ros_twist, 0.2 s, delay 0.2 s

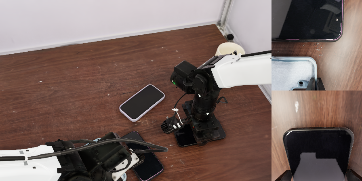R 247 -266 17, -3 -2 -100, 100 -3 -3, 81. L 142 -3 20, 14 -34 -93, -93 -36 -1, 7. Camera -124 2 705, 63 -14 -76, -22 -98 0

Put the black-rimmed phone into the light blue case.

right_twist: {linear: {x: 0.000, y: 0.000, z: 0.013}, angular: {x: 0.00, y: 0.00, z: 0.04}}
right_gripper: {position: 0.055}
left_twist: {linear: {x: 0.004, y: 0.003, z: 0.106}, angular: {x: -0.02, y: -0.01, z: 0.02}}
left_gripper: {position: 0.034}
